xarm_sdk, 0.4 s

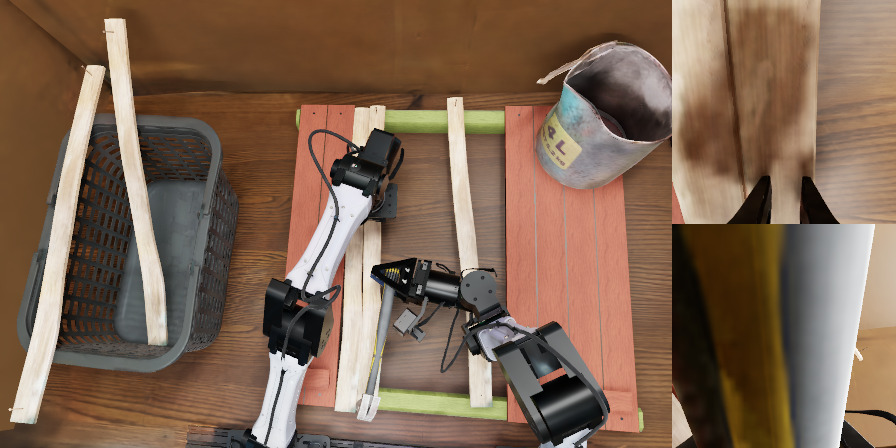R 328 62 146, 23 97 0, 7 -2 100, 36. L 470 80 66, 8 -1 -100, -3 -100 0, 13. Camera 156 7 1128, 26 13 -96, 4 -99 -13
right.set_servo_cartesian([328.1, 62.0, 146.1, 90.0, -4.4, 166.7])
right.set_gripper_position(297)
left.set_servo_cartesian([469.9, 79.7, 65.6, 179.9, -4.6, -2.0])
left.set_gripper_position(109)

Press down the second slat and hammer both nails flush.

right.set_servo_cartesian([331.7, 60.7, 135.1, 90.9, -6.7, 166.1])
right.set_gripper_position(0)
left.set_servo_cartesian([472.9, 80.8, 54.6, 180.3, -4.8, -2.0])
left.set_gripper_position(103)
